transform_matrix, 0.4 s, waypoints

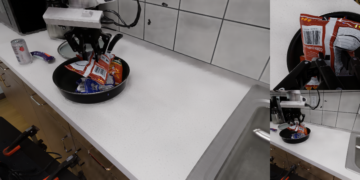R 421 -17 139, 2 1 -100, -43 90 1, 36. Camera 57 -428 427, 66 45 -60, 56 -83 1
matrix: -0.901 -0.434 0.018 0.421 -0.434 0.901 0.014 -0.017 -0.022 0.005 -1.000 0.139; gripper: 0.036

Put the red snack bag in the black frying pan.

matrix: -0.942 -0.337 -0.003 0.493 -0.337 0.942 0.003 0.095 0.002 0.004 -1.000 0.136; gripper: 0.037
